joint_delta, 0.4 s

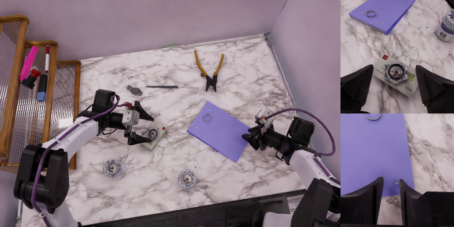R joints -25 89 39 -7 -53 -52, 329 -324 51, 62 59 -51, 69 -73 1, 29. L joints -16 116 72 -18 74 60, 356 48 86, -13 -96 -25, -99 13 2, 78. Camera 74 -24 891, 39 -1 -92, -6 -100 -1

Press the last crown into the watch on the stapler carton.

R473532502509463480499 L494509496518520506501
